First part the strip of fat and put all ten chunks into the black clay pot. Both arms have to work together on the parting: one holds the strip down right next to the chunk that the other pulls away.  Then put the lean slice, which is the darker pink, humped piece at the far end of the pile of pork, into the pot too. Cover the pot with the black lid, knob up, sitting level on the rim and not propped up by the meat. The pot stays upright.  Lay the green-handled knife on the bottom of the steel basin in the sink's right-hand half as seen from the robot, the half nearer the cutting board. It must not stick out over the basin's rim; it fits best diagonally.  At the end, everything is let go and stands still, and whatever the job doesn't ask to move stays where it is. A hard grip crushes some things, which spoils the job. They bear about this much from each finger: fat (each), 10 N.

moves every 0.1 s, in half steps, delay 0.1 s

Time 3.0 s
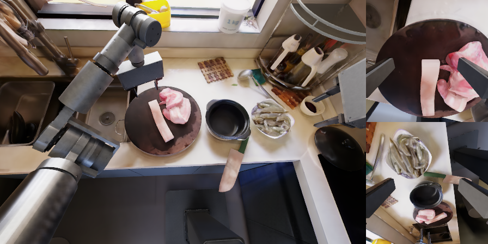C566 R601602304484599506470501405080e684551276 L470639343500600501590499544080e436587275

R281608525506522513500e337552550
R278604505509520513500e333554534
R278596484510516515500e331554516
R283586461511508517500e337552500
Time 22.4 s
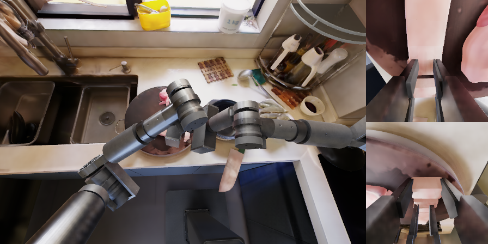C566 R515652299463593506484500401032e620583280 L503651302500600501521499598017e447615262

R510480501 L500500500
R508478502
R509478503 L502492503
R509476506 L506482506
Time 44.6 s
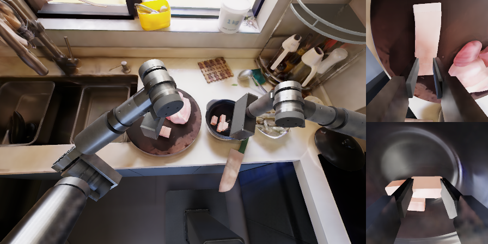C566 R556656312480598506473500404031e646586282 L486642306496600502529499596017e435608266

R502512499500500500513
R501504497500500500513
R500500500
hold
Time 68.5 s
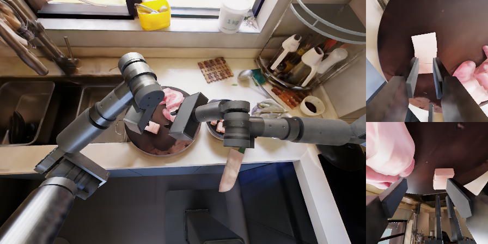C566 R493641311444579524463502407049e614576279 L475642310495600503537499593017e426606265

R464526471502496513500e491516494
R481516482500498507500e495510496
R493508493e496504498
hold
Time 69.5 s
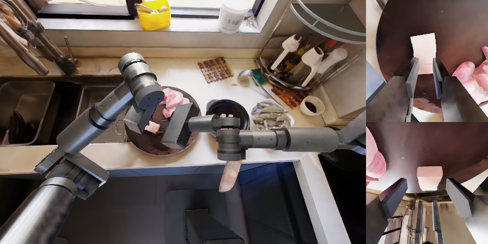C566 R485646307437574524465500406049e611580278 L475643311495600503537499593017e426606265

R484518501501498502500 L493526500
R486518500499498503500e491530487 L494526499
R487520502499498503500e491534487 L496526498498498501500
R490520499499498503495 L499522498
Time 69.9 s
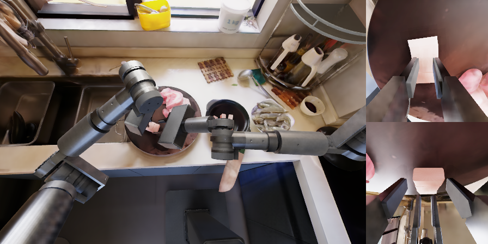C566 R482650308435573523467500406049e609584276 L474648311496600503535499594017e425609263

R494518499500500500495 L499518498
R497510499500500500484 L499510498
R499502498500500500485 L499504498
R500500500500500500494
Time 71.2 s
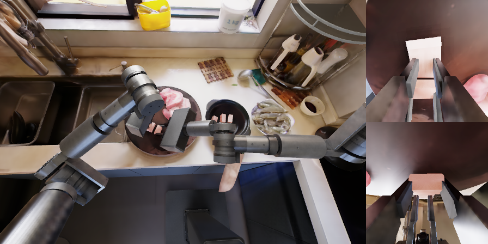C566 R484652305434572523468501405031e612588275 L473651310495600503534499594017e424610262

R518480495
R518478495
R516476499501500497500 L502492503
R513472506499498496500 L504482507
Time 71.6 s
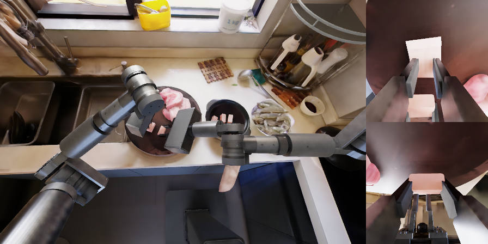C566 R487648304435572522468500405031e616587277 L473651310495600503534499594017e424610262

R513464506497498492500 L503476505
R517460508496498486500e491460508 L502470503
R514456507497496485500 L489470502502494499500
R512458507497496485500 L475472502502488499500
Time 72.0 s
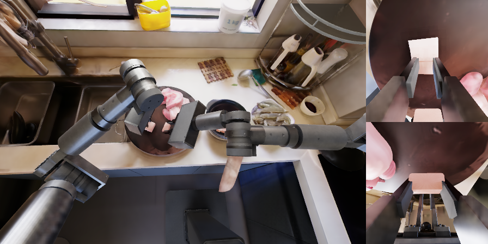C566 R492642305441578519469500405031e616580279 L473647311495600502533500594017e425608263

R509462503496496486500 L475476502500488500500
R508466504496498486500 L480480506500490500500
R504480502499500491500 L491488504
R498490501 L497496502
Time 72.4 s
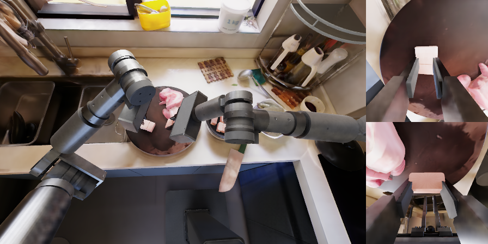C566 R495635306450585516471501404031e612572280 L469642312495600502526499596017e423606264

hold
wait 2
R517502508e515504505
R563506526498500497500e552510516
R620510548496500493500e597514527
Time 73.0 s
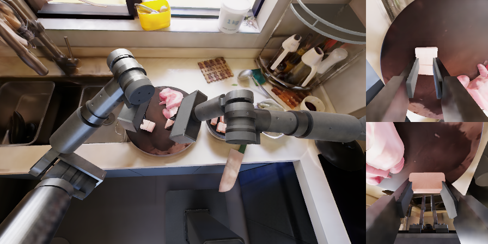C566 R497635306450585516472501404031e615571280 L469642312495600502526499596017e423606264

R669512563494500492500e636518528
R702508563495500489500e660518521
R712504556497502488500e667516507
R700502541498502489500e656512493
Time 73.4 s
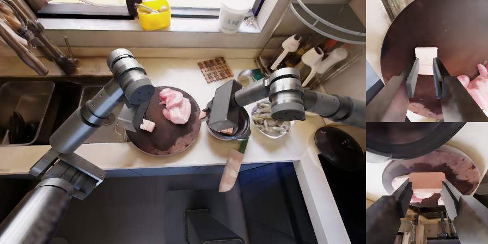C566 R532636317457589512474500404031e640574285 L469642312495600502526499596017e423606264

R662500527500502493500e627508486
R604498515e582504486
R543500507e534500494
R511502502
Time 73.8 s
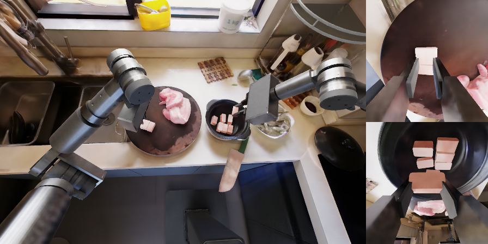C566 R560636321461591512473501404031e663576283 L469642312495600502526499596017e423606264

hold
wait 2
R504510499497500492500
R506520498495500484500
R503522498496498483500
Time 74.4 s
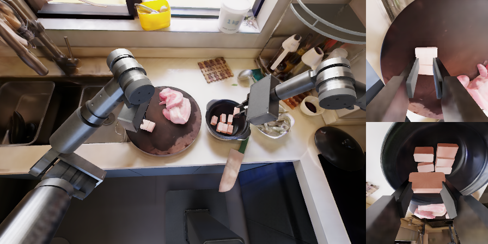C566 R562638321465593510472500404031e662576283 L469642312495600502526499596017e423606264

R502522499497498485500
R502522499497500488500
R501522497497500488500
R503524498498500489500
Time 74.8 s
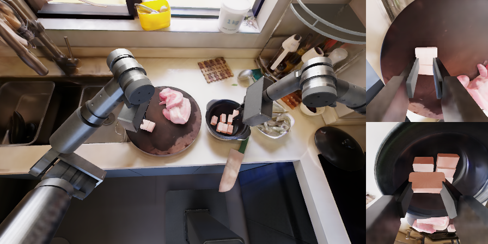C566 R563643321475597507473500404031e655575284 L469642312495600502526499596017e423606264

R501522497497500492500
R501524497497500492500
R499524498498498494500
R501524497
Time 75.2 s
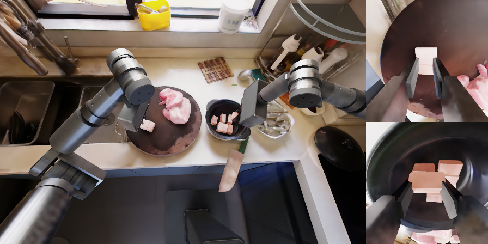C566 R563648321481598506473500404031e651575285 L469642312495600502526499596017e423606264

R502526499498500497500
R502526499
R499524498
R499522498
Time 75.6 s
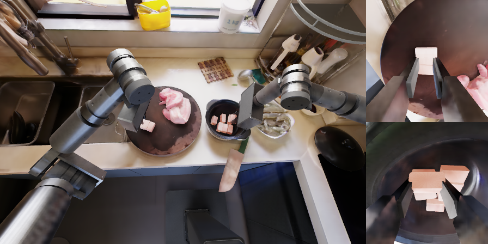C566 R564653321483598505473500404031e649577284 L469642312495600502526499596017e423606264

R502518499
R502510499500500500513
R500504500500500500513
hold
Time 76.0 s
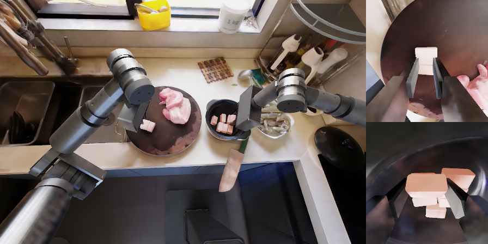C566 R564656321483598505473500404042e648579284 L469642312495600502526499596017e423606264

hold
hold
hold
R500484500
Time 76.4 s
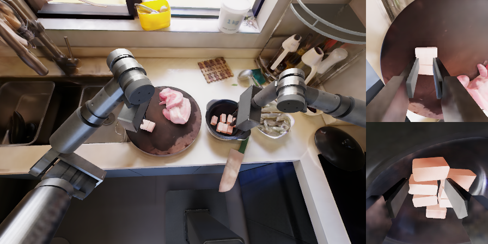C566 R564656321483598505473500404044e648578284 L469642312495600502526499596017e423606264

R499466498
R490436499
R483414499
R466412499504500502500
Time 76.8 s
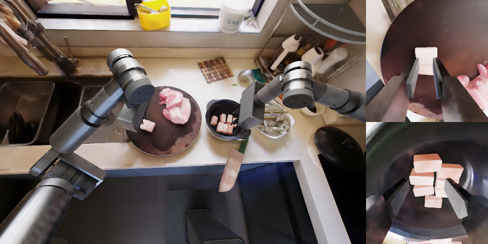C566 R563647320484599504474500404044e647575285 L469642312495600502526499596017e423606264

R447418496503500505500
R440424492502500506505
R435426493503500508505
R434426491504500507505
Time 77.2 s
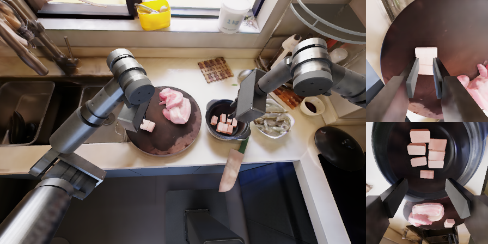C566 R552631319480598506474500404048e641566286 L469642312495600502526499596017e423606264

R436428490503500505500
R450444493502500506500
R463460495
R483482497
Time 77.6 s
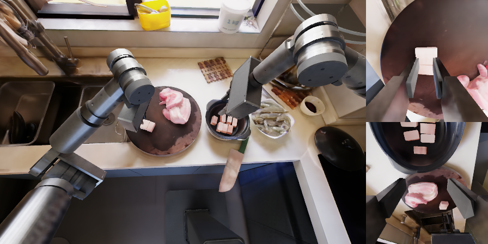C566 R541618317476597507473501404052e632560286 L469642312495600502526499596017e423606264

R498494501
hold
hold
R494504502501502502500e497502499
R479518509503506505500e492508498
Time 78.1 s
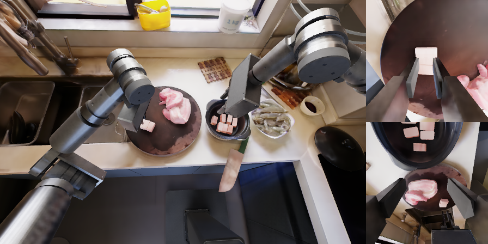C566 R539616317476597507473501404052e631559286 L469642312495600502526499596017e423606264

R459534515506508508500e486516497
R440550518508510512500e478524495
R427560517510512515500e474530493
R415564516513512520500e471534493
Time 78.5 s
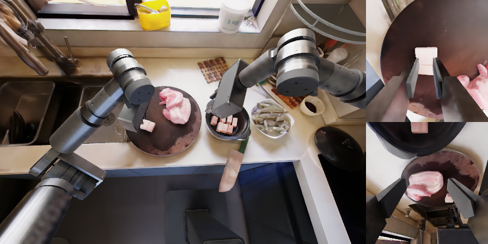C566 R529624321468594515466503406052e628562285 L469642312495600502526499596017e423606264

R407566508513508523500e469538489
R401564498512504526500e465540487
R399558488512502526500e464540485
R399550473510498527500e463538484
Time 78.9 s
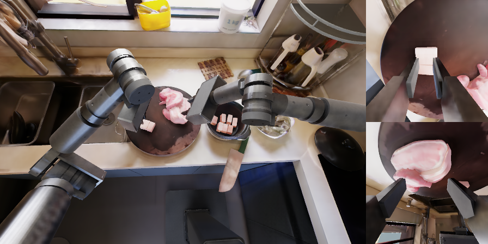C566 R508636323452584527459506409052e621570283 L469642312495600502526499596017e423606264

R400542461509494528500e466534484
R409534450507490524500e468532485
R423528445504488521500e473528484
R436520446500488519500e478522488
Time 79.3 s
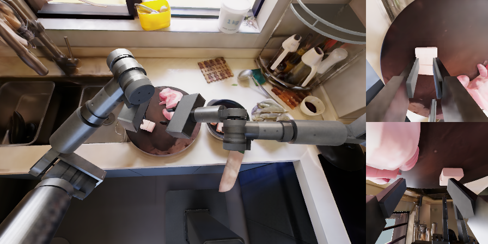C566 R488643316435570529462503408052e615577280 L469642312495600502526499596017e423606264

R457516457499490513500e483516489
R475508473500494507500e489510495
R491504489e495504496
hold
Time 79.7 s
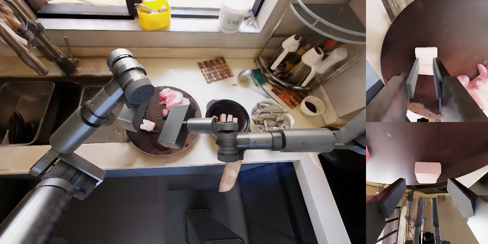C566 R479646308428565525468501405052e612580278 L469642312495600502526499596017e423606264

hold
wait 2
R495508503501502502500 L500510500
R487514506501504502500 L497522499
R485518503499504503500 L496526501
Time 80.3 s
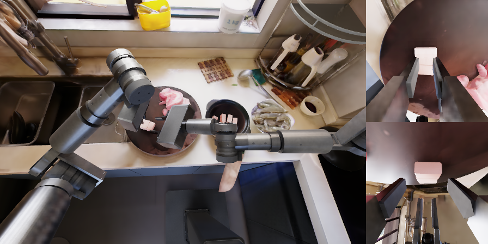C566 R478647309428564526467501406052e611581277 L469642312495600503526499597017e423606264

R484516501501504504500e489538483 L496526498500502500500
R488520501e491540482 L496526498
R488522501 L496528498
R491520501499502503492 L499524498
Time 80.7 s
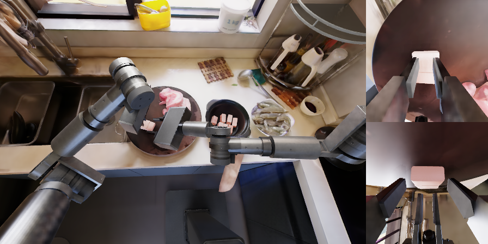C566 R476650310427562528464501407052e609588274 L468648312495600503527498596017e422609262

R496516501501502502492 L499520498
R499510498500502500483 L499510498
R499502498500500500485
R502502499499500498494
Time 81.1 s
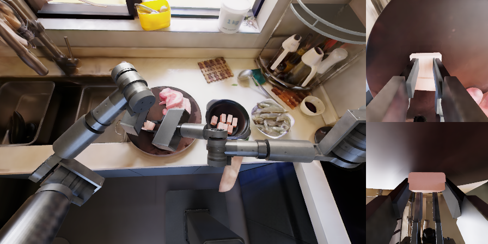C566 R474652310426561529463500407033e607590272 L468651312496600503527499596017e421610261

hold
Re502510496
Re502510496
R505502497
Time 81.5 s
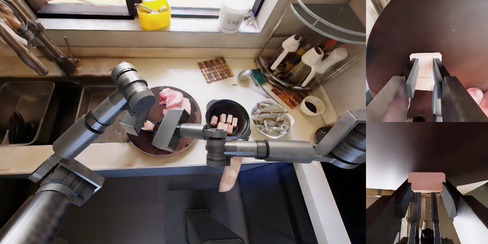C566 R474652309427562529464501407032e607591272 L468651312496600503527499596017e421610261

R511500495
R517498493
R524496493
R523490495e530516506
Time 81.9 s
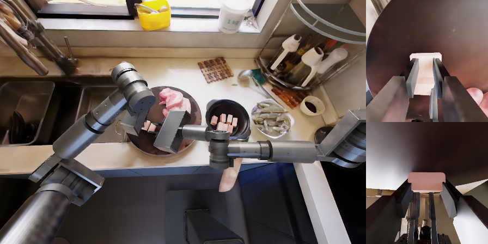C566 R476652308427562529464501407031e610592273 L468651312495600503527499596017e421610261

R521482496e528512506
R518480495
R519480497
R519466500497504499500 L502488503
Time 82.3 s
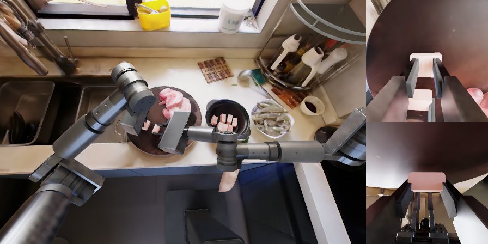C566 R481649305427562528464500407031e615592275 L468651312495600503527499596017e421610261

R521454503494508499500 L504476507
R525442505491516497500 L503466505
R528436503486524493500 L504460502
R526432502485526491500 L494460502
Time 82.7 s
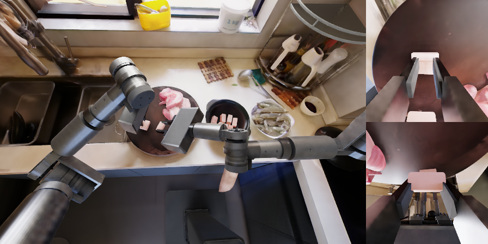C566 R486641306432566531455495411031e618588277 L467647312495600502527500596017e422608262

R523432502485526491500 L484460501500496500500
R521440503486524493500 L484466501
R517448501486522493500 L489472505502496499500
R508470502492512496500 L495484503e486482504
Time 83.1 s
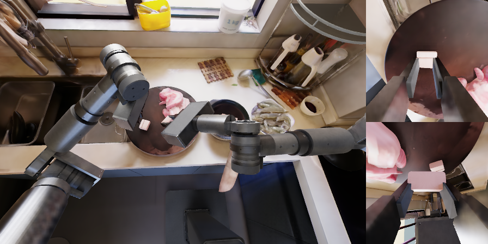C566 R493628307445576535435488425031e615579279 L465638312495600502525499597017e421604264

R498486501 L498494501e488486503
R500496500 L496498501
hold
hold
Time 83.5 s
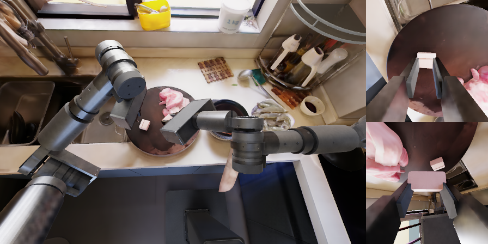C566 R493626307445576536434487426031e614577279 L465638312495600502524499597017e420603265

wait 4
R509504503497506499500e500500500
R535514513487518494500e506500501
R566526521475534490500e512500504
R593534525463550488500e519500507
R615536522458558484500e524498508
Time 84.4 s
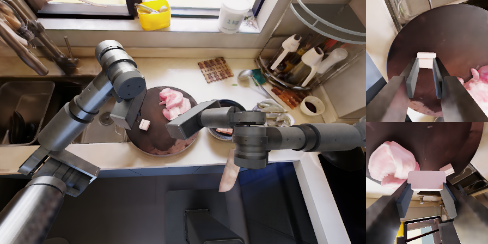C566 R503630309456583533421482442031e615577280 L465638312495600502524499597017e420603265

R629530511456562481500e527498508
R635524497458564480500e528500510
R631514488461562478500e529500507
R617504481466554477500e524498508
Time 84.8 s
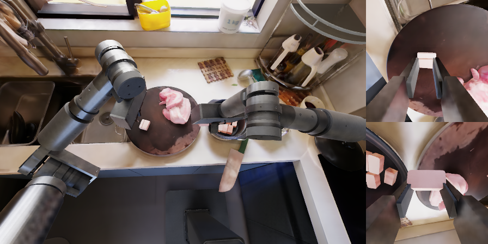C566 R534637308486598515401486498031e620577281 L465638312495600502524499597017e420603265

R597496479471544481500e520498506
R574492482478534485500e518498505
R544494490489520491500e512498504
R515498497498506497500e504500502
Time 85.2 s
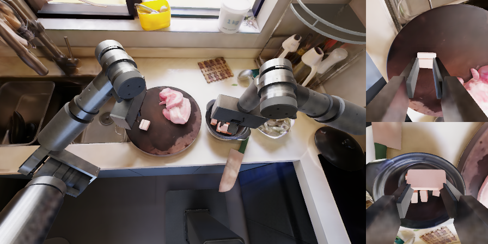C566 R550636305499600501403499524031e624577282 L465638312495600502524499597017e420603265

R503500501
hold
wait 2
R500510500
R500522500
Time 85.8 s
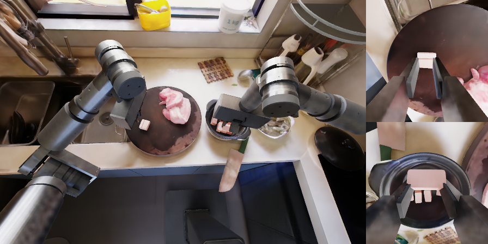C566 R551636304500600501403500526031e624577282 L465638312495600502524499597017e420603265

R503526501
R503528501
R502528499
R502528499
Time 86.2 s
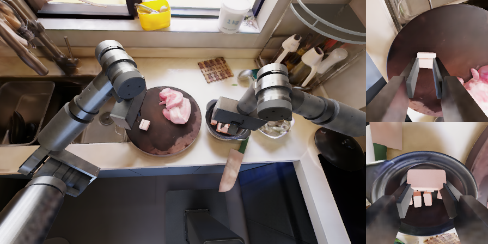C566 R551641305500600501404500526031e625579282 L465638312495600502524499597017e420603265

R502528499
R502528499
R502528499
R502526499
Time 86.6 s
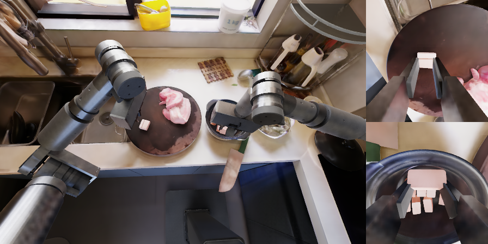C566 R551647305500600501404500526031e625582281 L465638312495600502524499597017e420603265

R502526499
R502528499
R502524499
R501520497
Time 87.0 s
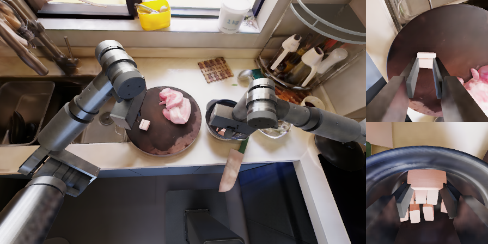C566 R551652305500600501404500526031e625585281 L465638312495600502524499597017e420603265

R502512499500500500513
R502504499500500500513
hold
hold
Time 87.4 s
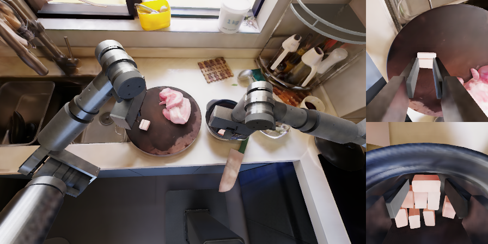C566 R551654305500600501404500526044e626586280 L465638312495600502524499597017e420603265

hold
hold
R500480500
R500460500
R491430504
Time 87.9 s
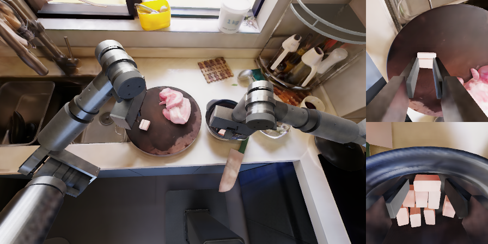C566 R551652304500600501403500526044e625585281 L465638312495600502524499597017e420603265

R482408505501496502500
R457408507505492504500
R438416507511490505500
R428420504511488505506e446434495
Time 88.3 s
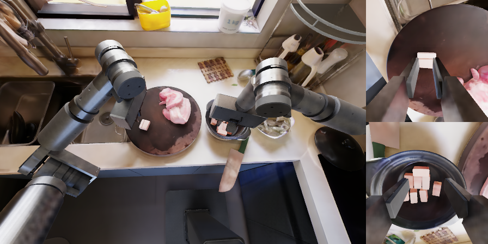C566 R544633306499600503403498522044e619573282 L465638312495600502524499597017e420603265

R428420504509486506506e444430491
R430418506511488505500
R428420504509488503500
R443438501507490503500
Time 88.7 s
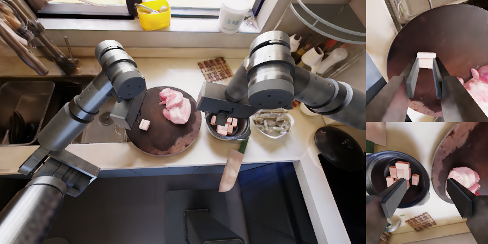C566 R530617307495599509401494513050e609562279 L465638312495600502524499597017e420603265

R460456500505494504500
R480476499
R494492499
hold
